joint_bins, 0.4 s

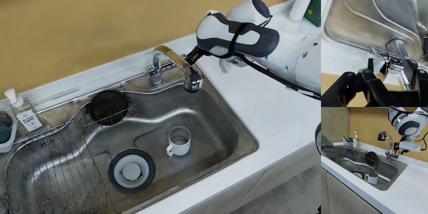R joints -5 38 -1 -84 40 144 -62, 820 -32 106, 47 31 -83, -48 88 6, 50. Camera 239 391 815, 51 -27 -82, -48 -88 0

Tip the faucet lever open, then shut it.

128 127 128 127 128 128 128 144
